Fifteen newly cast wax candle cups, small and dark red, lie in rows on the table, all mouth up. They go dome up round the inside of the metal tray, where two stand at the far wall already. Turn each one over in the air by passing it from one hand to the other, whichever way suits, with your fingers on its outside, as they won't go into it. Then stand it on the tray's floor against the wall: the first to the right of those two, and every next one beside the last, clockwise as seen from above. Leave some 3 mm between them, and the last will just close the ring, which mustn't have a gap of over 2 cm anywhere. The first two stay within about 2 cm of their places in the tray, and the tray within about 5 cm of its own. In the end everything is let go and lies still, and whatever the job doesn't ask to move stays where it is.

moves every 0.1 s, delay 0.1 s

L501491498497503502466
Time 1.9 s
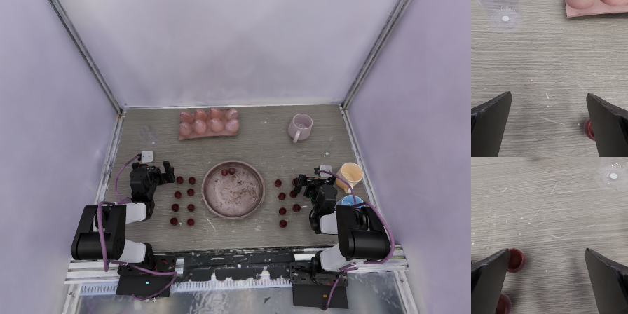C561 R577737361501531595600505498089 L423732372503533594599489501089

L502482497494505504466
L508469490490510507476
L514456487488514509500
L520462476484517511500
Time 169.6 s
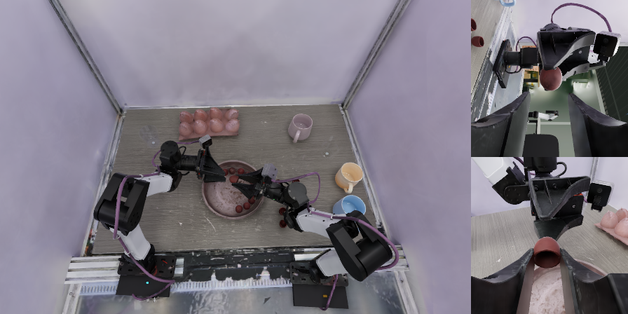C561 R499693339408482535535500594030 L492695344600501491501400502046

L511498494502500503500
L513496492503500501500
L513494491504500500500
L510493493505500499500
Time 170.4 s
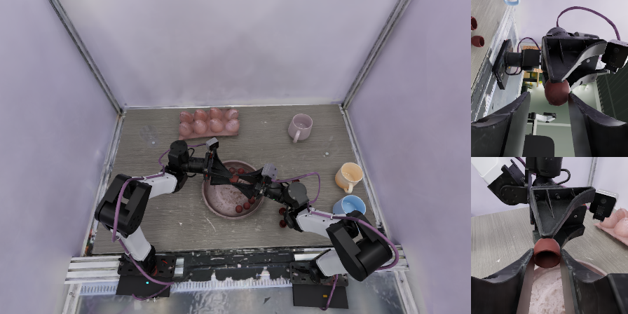C561 R499693340408482535536500593030 L498697342600504491505400505046

L507492494505500498500
L504493495505500498500
L502493496505500498500
L501493496505500498500
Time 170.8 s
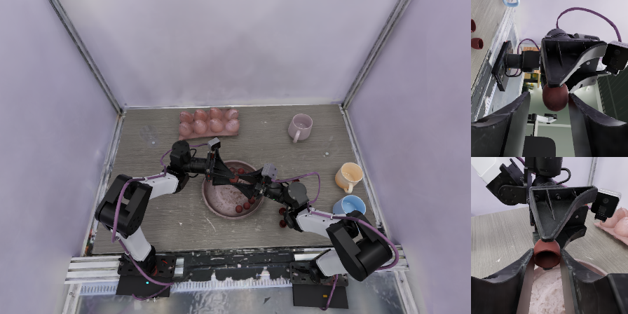C561 R499693340408482535536500593030 L500697341600504491505400504046

L501493496505500499500
L501493496505500499500
L500493496504500499500
L499494497504500499500
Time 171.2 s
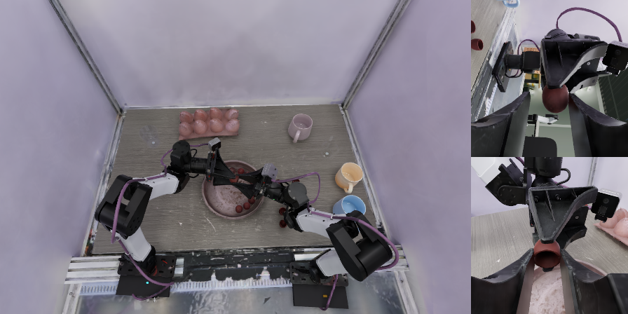C561 R499693340408482535536500593030 L500696341600504492505400503046

L499497499
R500502500
R500503500 L499502500
R500503500 L499502500
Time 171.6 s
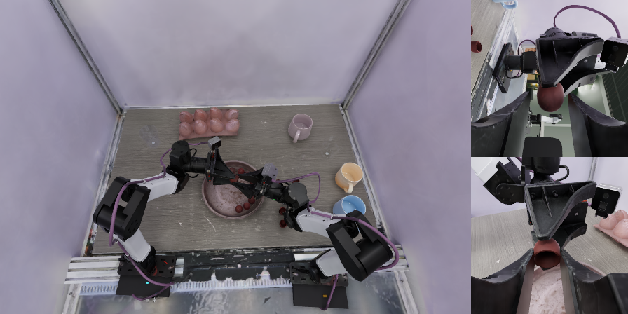C561 R499693340408481535536499593030 L500695341600504492504400499046

R500503500
R500502500
R500502500
R500502500
R500502500
R500502500
R500502500
R500503500
R500502500
R500502500
R500502500
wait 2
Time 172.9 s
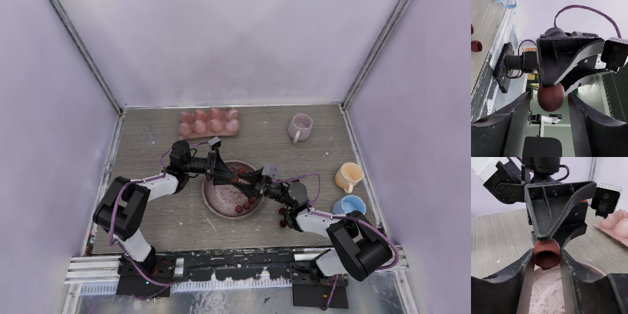C561 R499693340408481535536499593030 L500695340600504492504400499046

hold
hold
L500501500499500500478
L500501499499500500478
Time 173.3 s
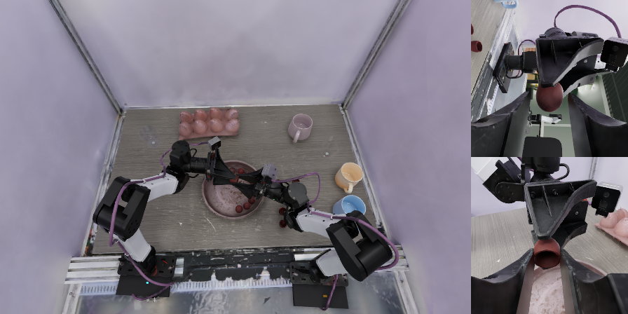C561 R499693340408482535536500593030 L500695340600504492504400499043

L500501499499500500484
L500501500499500500494
L500500500499500500494
L500500500499500500494
L500500500500500500504
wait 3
R501499500500500500518 L499500500
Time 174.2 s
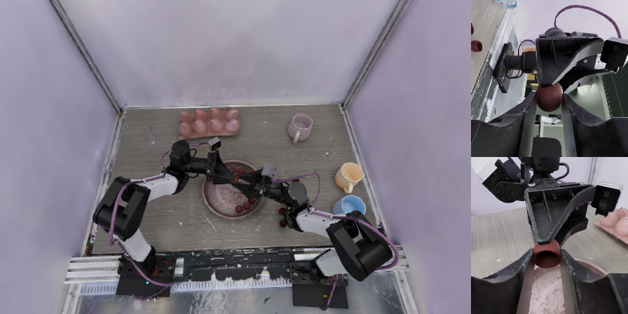C561 R499694339408482535536500593030 L500695340600504492504400500030

R502499499500500500518 L498500501
R508500497499501498515 L494501502502502501500
R514501495497501495500 L491501503505504502500
R524504495493503490500 L487506502511509506500
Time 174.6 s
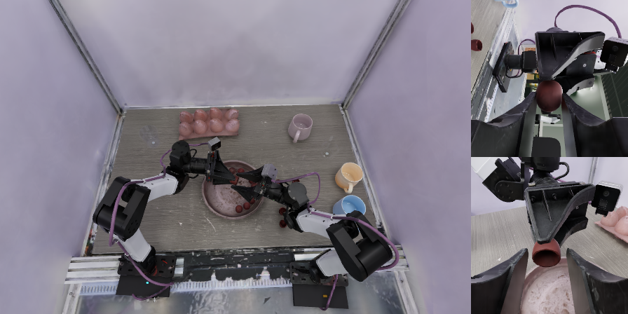C561 R499694339408483535536501593047 L500696340600505491505400500030

R532507497490504486500 L484507503518512508500
R535517498486505482500 L486508500524515509500
R533527498482505479500 L487514492525518510500
R532532500479504478500 L488524484524520512500
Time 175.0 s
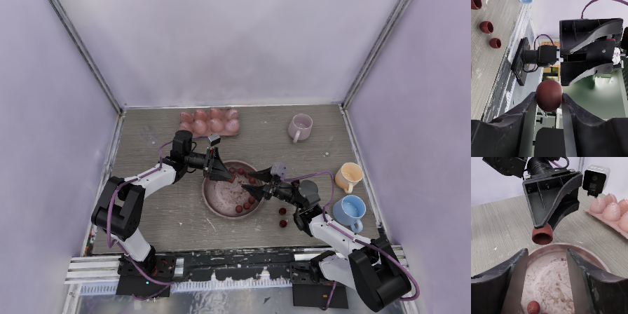C561 R509693339410494542542501591047 L497698343598514486512402486030

R531529501479504478500 L489530481524521514500
R533527501480504479500 L491536480524522516500
R533526499481504479500 L492540479524522517500
R533525497482503480500 L494538476523522517500
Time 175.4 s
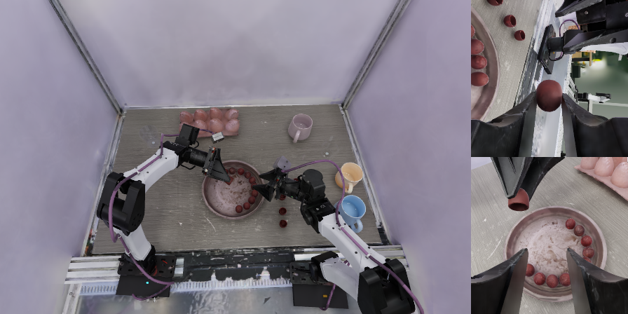C561 R519701341415520548550508586047 L495703342593529478520409463030

R533523497482503480500 L495534477523521516500
R533523498483504480500 L496529482522519515500
R534525500482505479500 L498527489523518514500
R535526500482505479500 L501526493523518514500
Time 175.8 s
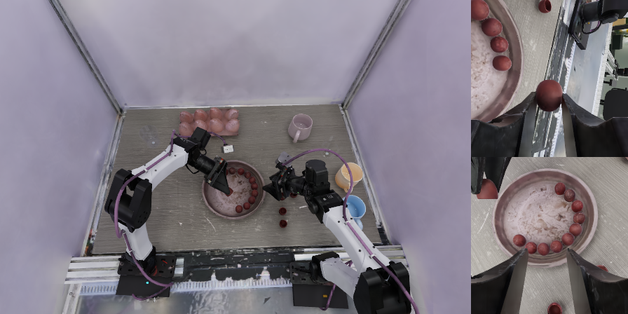C561 R529707343423542548556511582047 L495712335581549469524423441030

R536525500483505479500 L501526494523518514500
R536523501484506480500 L502526495522517514500
R535522501484506480500 L501526496522517513500
R535521502484506480500 L502525497522517513500
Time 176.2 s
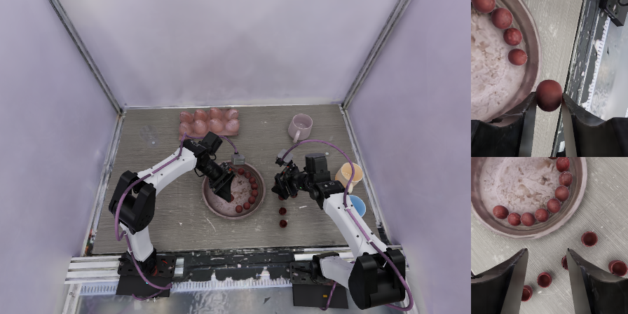C561 R538715344436564543564512576047 L496720332568566469522441422030

R535521503484506480500 L502525498523517513500
R535521503484506480500 L502526499523517513500
R535521502484506480500 L502526500524517513500
R533521502485506480500 L500527501523516513500
